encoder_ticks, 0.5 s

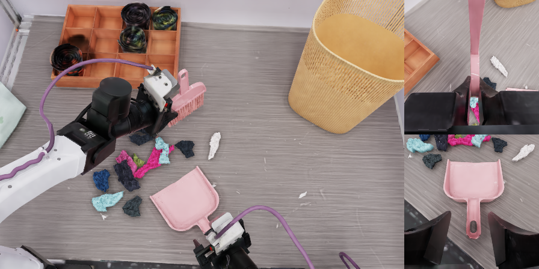R joints 89 60 14 9 46 29, 112 -55 76, 72 56 -41, 61 -79 -2, 65. L joints -30 91 54 10 17 8, 373 41 151, 60 -68 -43, -75 -66 1, 10. Camera 4 -33 863, 40 1 -92, 5 -100 2
3061,2733,2212,2155,2573,2375,65,1710,3083,2664,2162,2242,2143,10

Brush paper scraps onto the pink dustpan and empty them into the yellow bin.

3024,2824,2181,2303,2539,2336,65,1710,3083,2664,2162,2242,2143,0
